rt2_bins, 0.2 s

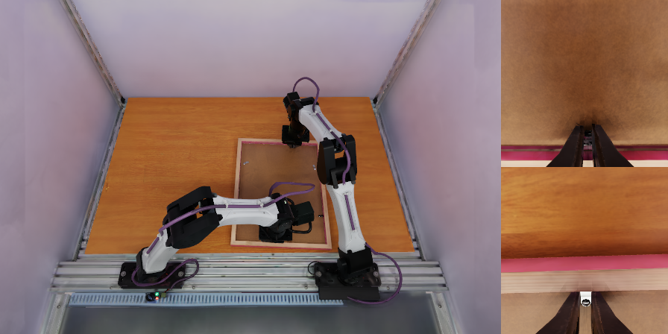R 493 -171 24, 8 0 -100, -9 -100 0, 7. L 117 -80 24, 1 -1 -100, -5 -100 0, 7. Camera -163 4 967, 51 -1 -86, 0 -100 1

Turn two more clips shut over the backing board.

0 130 130 133 128 128 128 205 131 125 130 127 128 128 205
